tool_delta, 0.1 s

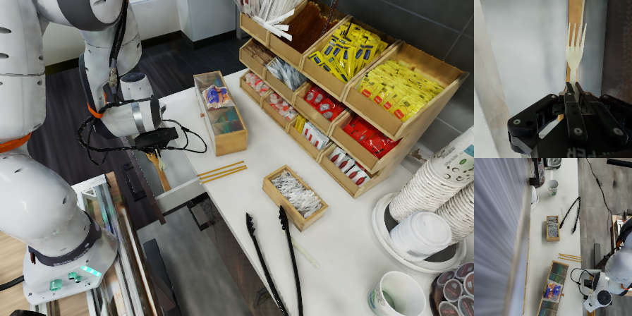R -309 787 651, -2 100 -2, -90 -3 -43, 8. Camera 708, 0 78 63, 100 0 0

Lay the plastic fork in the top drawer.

R495495533502499500493
